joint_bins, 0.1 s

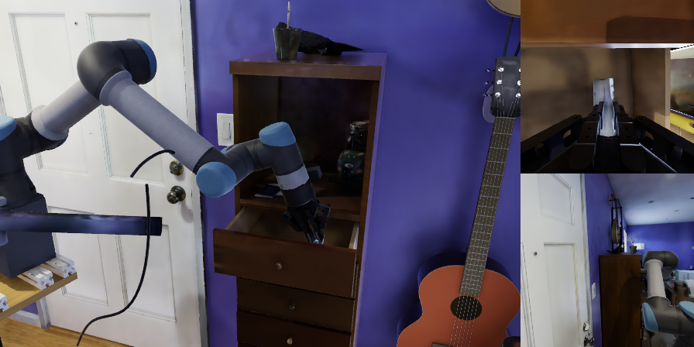R joints -259 -31 65 -143 -83 -89, 822 328 -24, 31 18 -93, 93 16 34, 13. Camera 1214 -542 493, -51 79 -35, 84 54 0

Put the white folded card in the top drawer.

128 129 128 127 128 128 1
